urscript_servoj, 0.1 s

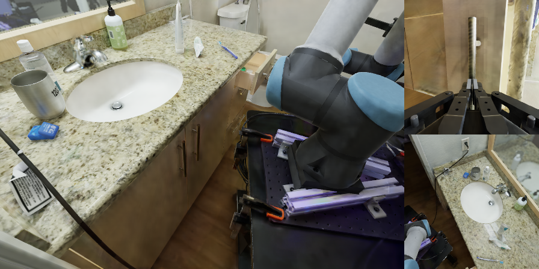R joints -304 -49 120 -140 -27 156, 39 -577 -73, 83 -35 -43, 39 -17 90, 1. Camera 297 349 372, 7 -69 -72, -99 -13 4
servoj([-5.3022, -0.8526, 2.0946, -2.4400, -0.4752, 2.7231])
rq_move(252)

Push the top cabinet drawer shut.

servoj([-5.2550, -0.8308, 2.0924, -2.5431, -0.4577, 2.8198])
rq_move(255)
